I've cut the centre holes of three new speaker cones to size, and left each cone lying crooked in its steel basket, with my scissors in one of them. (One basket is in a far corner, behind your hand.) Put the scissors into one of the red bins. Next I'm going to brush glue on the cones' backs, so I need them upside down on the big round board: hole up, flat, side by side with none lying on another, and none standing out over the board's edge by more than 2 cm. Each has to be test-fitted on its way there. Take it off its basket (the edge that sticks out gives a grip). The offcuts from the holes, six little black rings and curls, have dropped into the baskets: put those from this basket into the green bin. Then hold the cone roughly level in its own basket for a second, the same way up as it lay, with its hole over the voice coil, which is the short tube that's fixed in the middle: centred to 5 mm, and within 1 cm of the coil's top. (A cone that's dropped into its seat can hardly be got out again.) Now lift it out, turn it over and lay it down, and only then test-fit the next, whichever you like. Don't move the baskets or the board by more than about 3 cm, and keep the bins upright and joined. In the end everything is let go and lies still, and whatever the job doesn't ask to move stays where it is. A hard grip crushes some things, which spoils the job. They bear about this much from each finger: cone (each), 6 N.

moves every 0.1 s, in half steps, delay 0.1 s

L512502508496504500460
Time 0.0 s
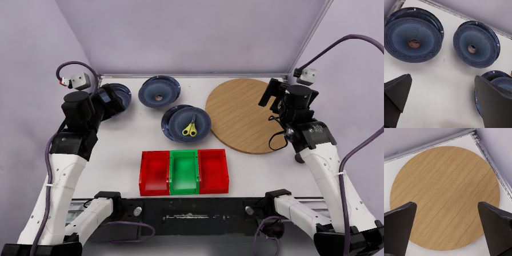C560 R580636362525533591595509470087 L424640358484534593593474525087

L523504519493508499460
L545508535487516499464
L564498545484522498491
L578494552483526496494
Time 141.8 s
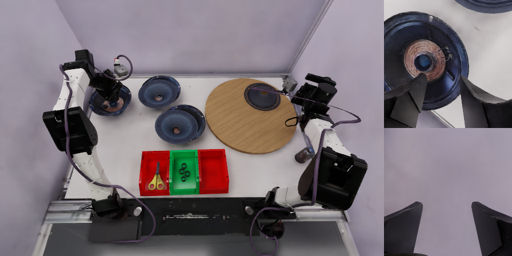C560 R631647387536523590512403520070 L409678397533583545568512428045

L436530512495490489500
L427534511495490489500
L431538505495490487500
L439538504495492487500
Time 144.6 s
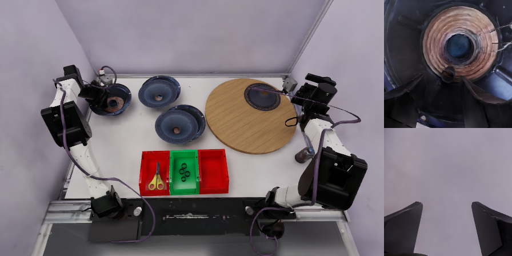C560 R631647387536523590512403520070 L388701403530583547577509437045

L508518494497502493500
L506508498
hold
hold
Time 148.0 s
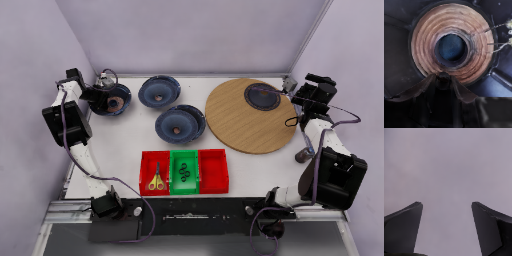C560 R631647387536523590512403520070 L389704402532583546577505436020

L501496502
L501496502
L501496502
L503496501
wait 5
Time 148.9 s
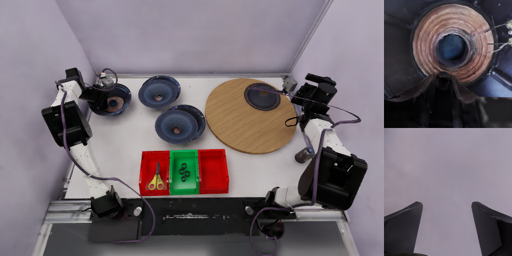C560 R631647387536523590512403520070 L389703402532583546577506436019

L501490502
L501478502
L500454500
L500430500
L513406495
L529396481501504497490
L554412462498506496490
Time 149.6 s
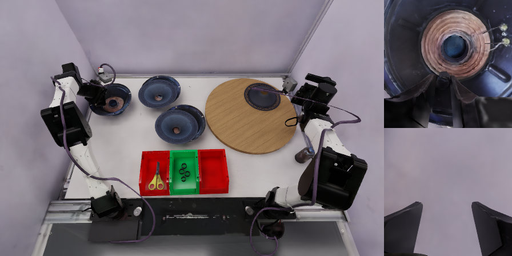C560 R631647387536523590512403520070 L389693402532582547577507436019

L570428455497506497490
L588450452496508495490
L573480461493506494490
L567500459491506495490
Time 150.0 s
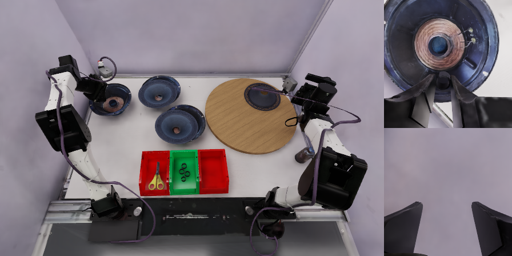C560 R631647387536523590512403520070 L400681396533581547575508434019

L561510455492504497490
L573512446492504497490
L560500462
L559492469503506501490
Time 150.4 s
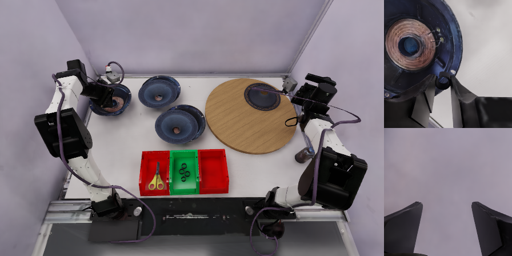C560 R631647387536523590512403520070 L410681387537583543573503432019

L554500464
L561512449498504501490
L551512461
L551506466500506500490
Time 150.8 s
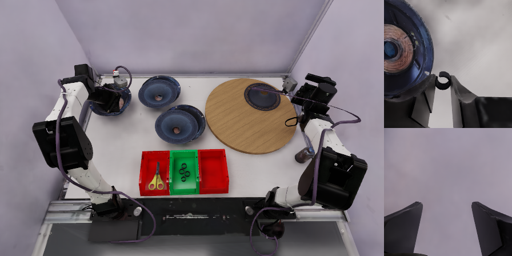C560 R631647387536523590512403520070 L420679379539582543571503429019

L550508464499506503490
L561516449496508502490
L553512461496506502490
L552508463498508501490
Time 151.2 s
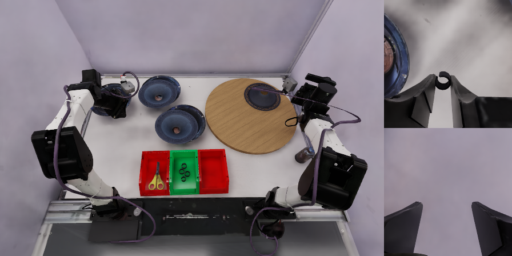C560 R631647387536523590512403520070 L428680371541582541567503426019

L551508461498508501490
L562514450496510502490
L552512459494508502490
L551504461497508503490
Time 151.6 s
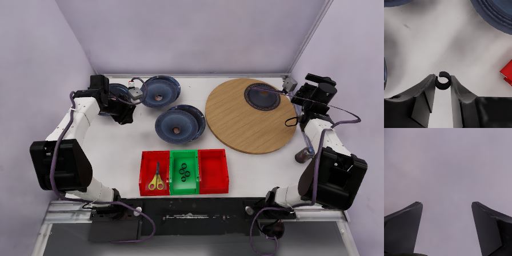C560 R631647387536523590512403520070 L438678364545581539563503422019

L551504461496510502490
L561508449493512503490
L550508459494510502490
L551506457493512503490
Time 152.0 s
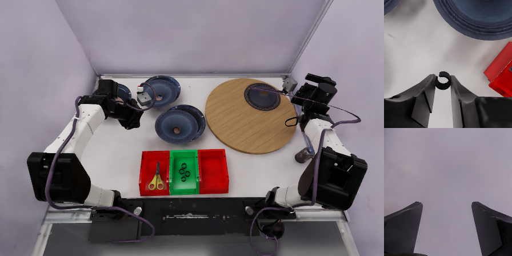C560 R631647387536523590512403520070 L447676358548580537557504418019

L552510452491512504490
L563510443491516504490
L551512451489512505490
L548514449489512505490
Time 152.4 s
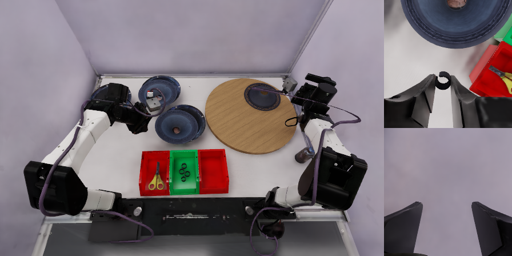C560 R631647387536523590512403520070 L457674350551579532549504413019

L548518449489514505490
L560524440489520505490
L548522449489516505490
L547522452491516504490
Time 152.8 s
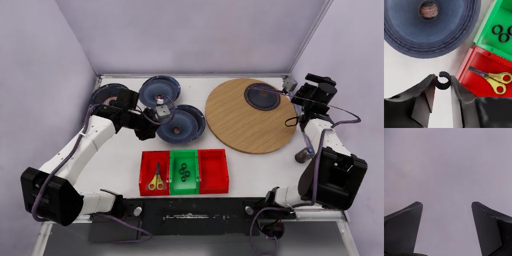C560 R631647387536523590512403520070 L466674342555579526540502408019

L550526453492516506490
L563530443490522506490
L551526457493518505490
L549526462495516504490
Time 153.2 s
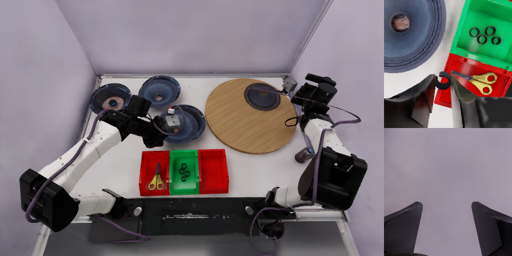C560 R631647387536523590512403520070 L475676333558580517529499404019

L549530462497516503490
L562532452497522503490
L552528463497518503490
L550530464498518505490
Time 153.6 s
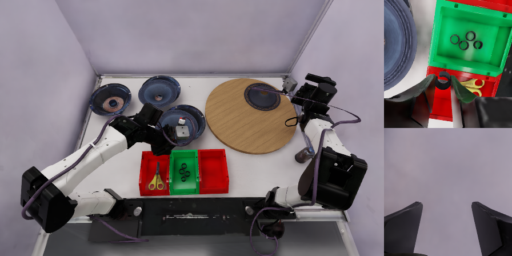C560 R631647387536523590512403520070 L483678325559580509517498401019

L550532464500516504490
L555538455498520505490
L557546444498522505490
L555548445498522505490
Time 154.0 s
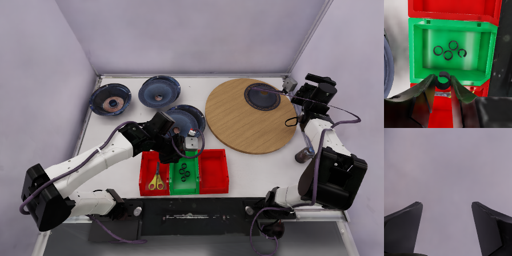C560 R631647387536523590512403520070 L490680317561579502505498400019

L544548455498518505490
L541556459498516505490
L539566460498514505490
L530584472499510507490
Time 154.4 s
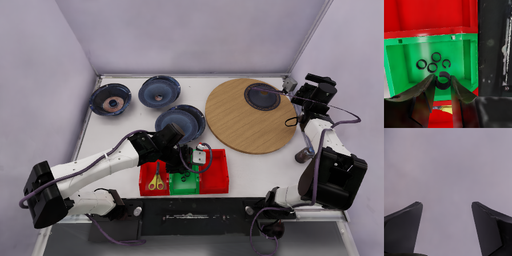C560 R631647387536523590512403520070 L496684308561579494494497400019

L521590489499506507490
L515572509
L512562514
L511554515
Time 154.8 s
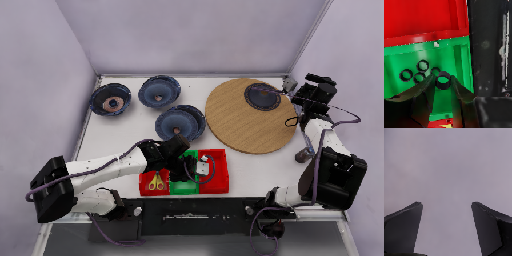C560 R631647387536523590512403520070 L498694305560580491490495401019

L508556514
L505548511502496506490
L505544511502498506490
L502540510
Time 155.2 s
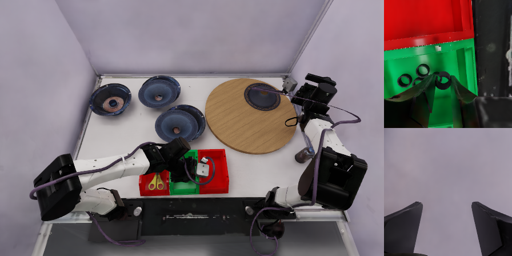C560 R631647387536523590512403520070 L499698305561579492491496400019

L501542508500498506490
L499546507499498507490
L499544507499498507490
L499544507500498506490
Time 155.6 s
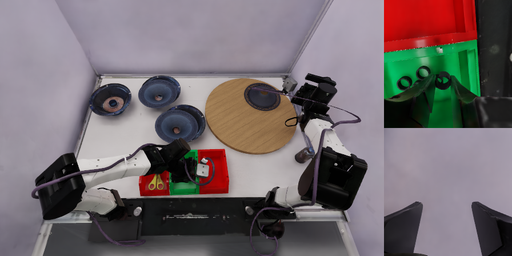C560 R631647387536523590512403520070 L499701305561579492491497400019

L498540505500498506490
L498534505500498506490
L499530507499498507490
L499528507499498509490
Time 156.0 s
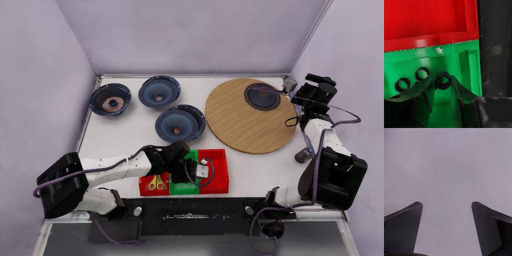C560 R631647387536523590512403520070 L499702305562578492491497400019

L496528506499498509490
L497526503499498509490
L496520506499498507490
L498512505
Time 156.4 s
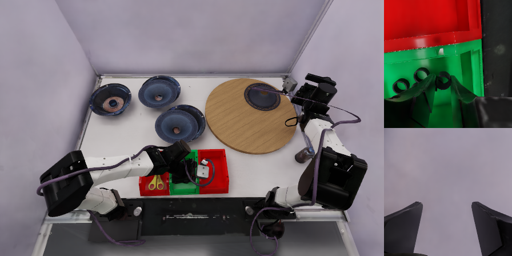C560 R631647387536523590512403520070 L499705306559580492492496400019

L500504504
hold
L503496501
L503496501
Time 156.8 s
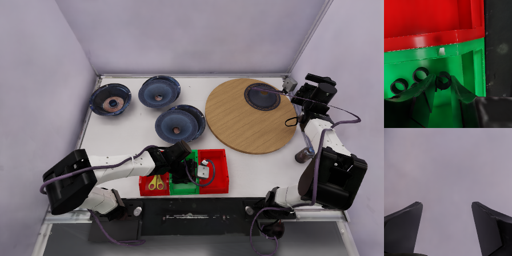C560 R631647387536523590512403520070 L498706306558581492492496400019

L503498501
hold
hold
hold
L503498501
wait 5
L503496501
hold
L503496501
L503496501
hold
hold
hold
hold
L499500498500500500520
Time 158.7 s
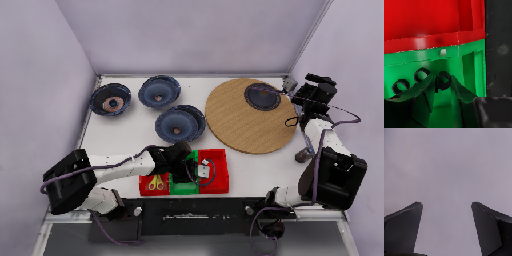C560 R631647387536523590512403520070 L499706306559581492492496400019

L499500498500500500520
L499500498500500500518
hold
hold
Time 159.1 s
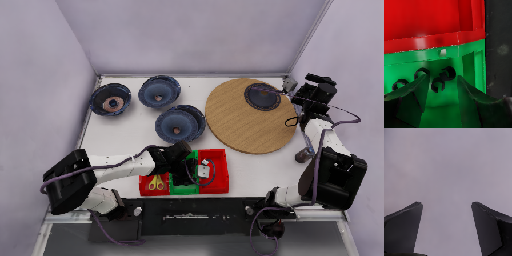C560 R631647387536523590512403520070 L499706306559581492492496400038

hold
hold
L500484500
L500466500
L500432500
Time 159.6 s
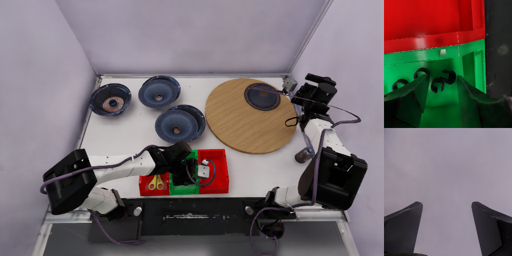C560 R631647387536523590512403520070 L499705306558581492492496400038

L498404501
L491392499495492493500
L479400496487486490500
L466438492477478486520
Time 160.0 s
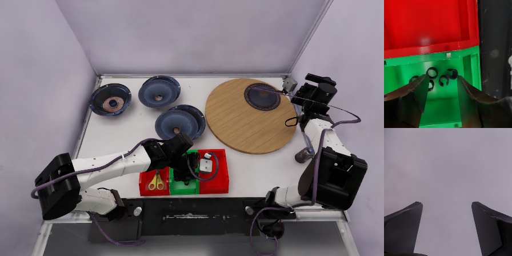C560 R631647387536523590512403520070 L501689308563577495493499400038

L463464494468472481520
L467482494463470474515
L470498491461470473500
L476500495462468471500
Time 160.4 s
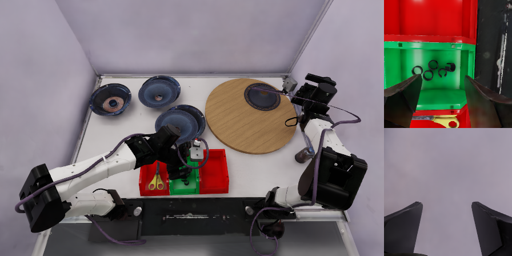C560 R631647387536523590512403520070 L495684310571570497509487401058

L483494501463468468500
L484490504465466467500
L484488509465466467500
L482488510465466467500
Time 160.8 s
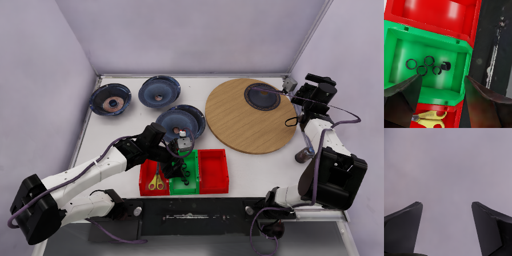C560 R631647387536523590512403520070 L491683312580561502525470408058

L481488512465468469500
L478490514465468469500
L478488514465468469500
L476490516465468469500
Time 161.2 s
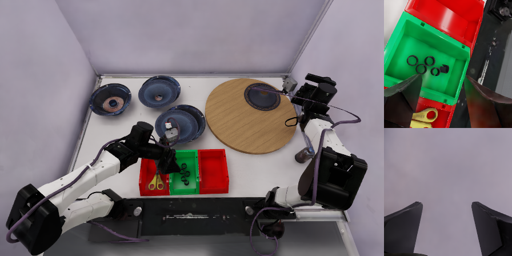C560 R631647387536523590512403520070 L487682317585551510538453420058

L477490518465468469500
L477490523465468469500
L476490525465468469500
L474490531465468469500
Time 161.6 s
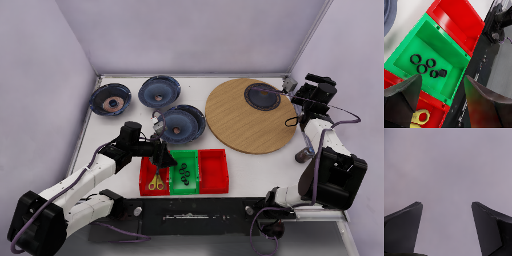C560 R631647387536523590512403520070 L483681322588543521545437437058

L471488534465470469500
L467490535465470469500
L465494534465470469500
L462498533465470467500
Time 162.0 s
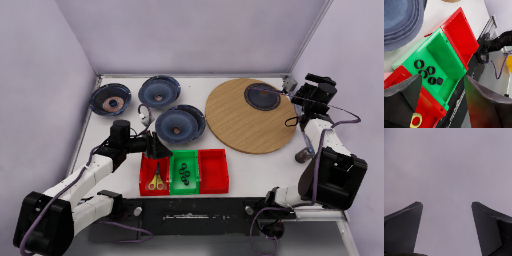C560 R631647387536523590512403520070 L477679330588535532546423457058

L460498534465472467500
L456496536466472466500
L455496536466472466500
L455498532471474467500
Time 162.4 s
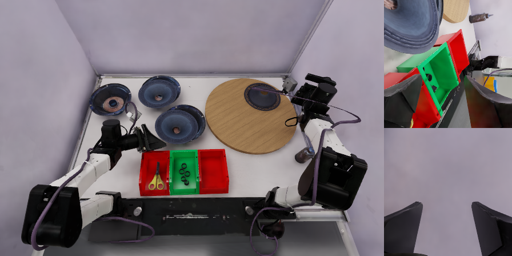C560 R631647387536523590512403520070 L470678337585529543541411478058

L454500530471476467500
L454504526473478468500
L455504523476480469500
L460508519479482472500
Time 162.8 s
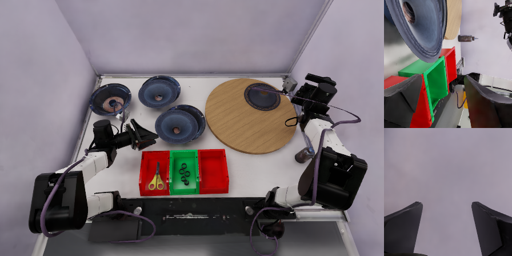C560 R631647387536523590512403520070 L462679344582523553530405497058

L465510515482486473500
L479508507488492481500
L484512502490494482500
L489514500492494486500
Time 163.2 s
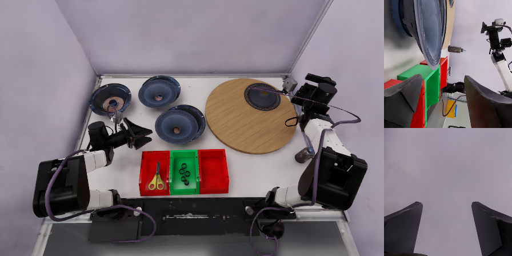C560 R631647387536523590512403520070 L457680348579520558520402506058

L490516498493494488500
L494520496494496490500
L497516497497496493500
L498518496497498493500
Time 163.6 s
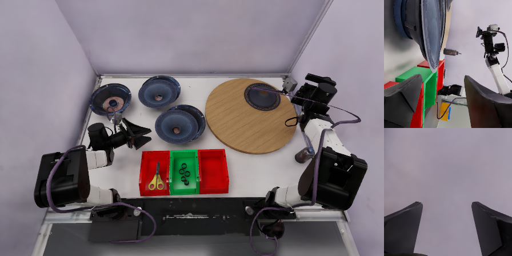C560 R631647387536523590512403520070 L456682350579518559515402510058

L500520494496498495500
L500520496
L503520492
L503520492498498496500
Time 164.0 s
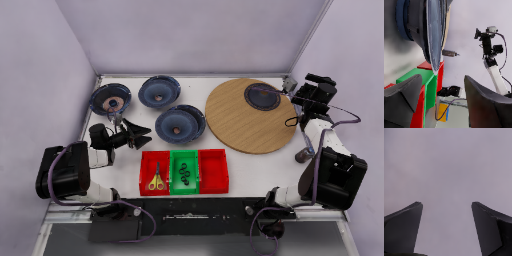C560 R631647387536523590512403520070 L456683350579517559514401510058

L504518490
L502514490
L502508490
L501508493
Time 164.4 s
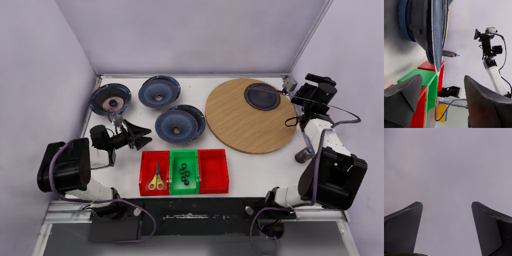C560 R631647387536523590512403520070 L456684350578516560512401510058

L502510490
L501510493
L500508496
L500504500
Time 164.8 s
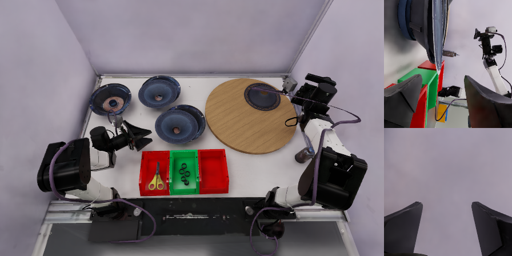C560 R631647387536523590512403520070 L456685349578516560512401511058

hold
hold
hold
hold
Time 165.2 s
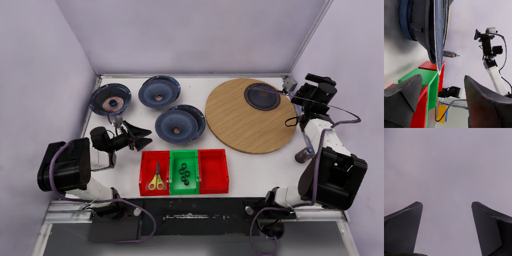C560 R631647387536523590512403520070 L456685350578516561512401511058

L506502504
L512504508
L522506517
L529504523503502501500
L529502529
L523494534507500501500
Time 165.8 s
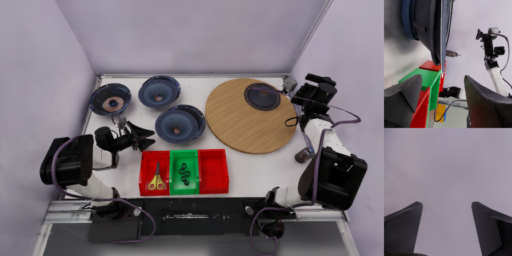C560 R631647387536523590512403520070 L460689350579519558512402515058

L515488535510498502500
L510484535512498502500
L511486530512498502500
L512490530509498501500
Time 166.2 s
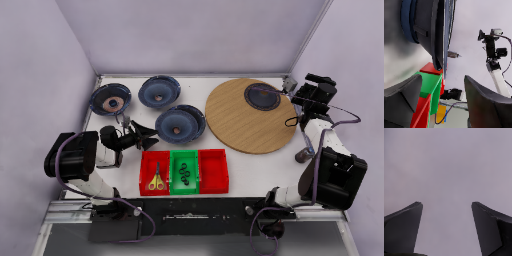C560 R631647387536523590512403520070 L463690352579519559513402514058

L512492528509498501500
L510490528509498501500
L506490526511498500500
L504488524511500500500
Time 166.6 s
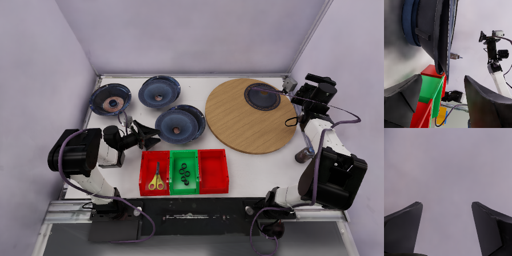C560 R631647387536523590512403520070 L464691353578519559513402515058

L502486521511500500500
L501482519509500501500
L501480519509500501500
L503482518509500501500
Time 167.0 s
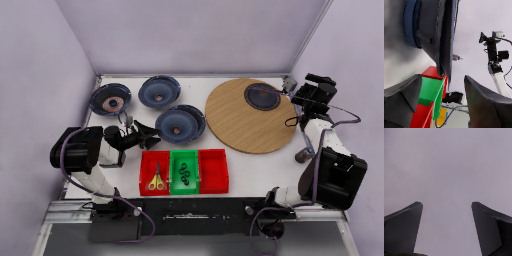C560 R631647387536523590512403520070 L465691354578519559513402514058

L502482516509500501500
L502484514509500501500
L499488509
L500492504
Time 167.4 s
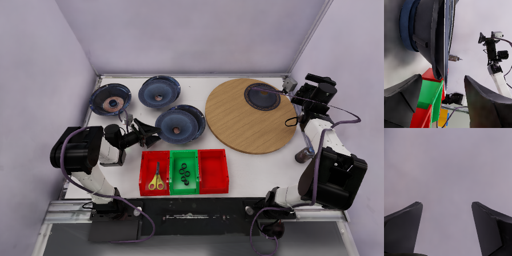C560 R631647387536523590512403520070 L465690356578517560513402512058

L501494502
L500496500
hold
hold
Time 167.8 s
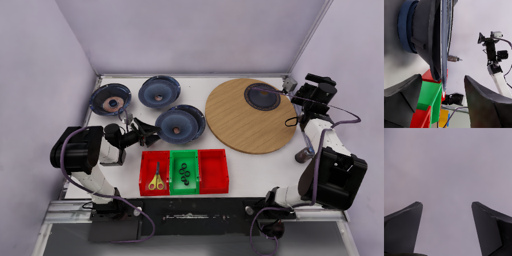C560 R631647387536523590512403520070 L465690356578517560513401511058

L500498500500500500460
L500498500500500500460
L500498500500500500460
L499498498500500500485
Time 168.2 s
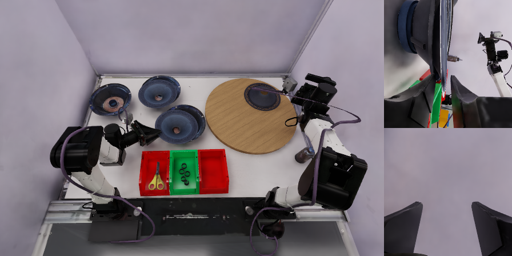C560 R631647387536523590512403520070 L465689356578517560513401510011

L499500498500500500490
hold
hold
hold
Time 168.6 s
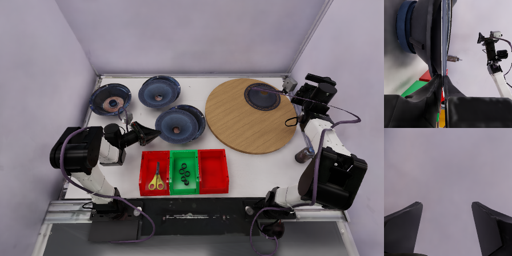C560 R631647387536523590512403520070 L465689356578516560513401510002

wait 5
L500496500
L500490500
L500480500
L500470500
L500460500
